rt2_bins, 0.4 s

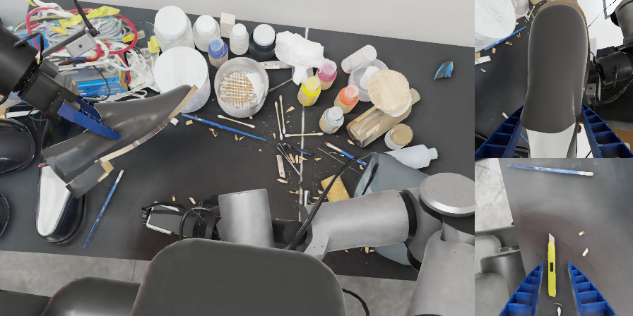R 169 64 52, 5 37 -93, 99 -17 -1, 35. L 308 208 172, -35 -82 -45, -41 -29 86, 70. Camera 126 -21 1099, 17 2 -98, 12 -99 0

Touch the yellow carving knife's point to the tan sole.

0 123 123 126 123 129 125 170 128 128 128 128 128 128 183
